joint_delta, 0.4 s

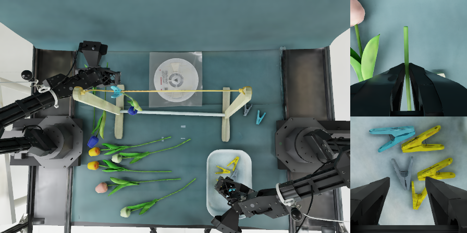R joints 31 2 31 -1 59 -33, -154 -196 85, 5 -1 -100, 45 89 1, 37. L joints 43 -7 45 26 37 -60, 257 274 86, 39 -2 -92, -9 -100 -2, 2. Camera 7 -20 975, 10 4 -99, 1 -100 -3

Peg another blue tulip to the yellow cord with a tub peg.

R501506508498498505501 L500500500500500500498
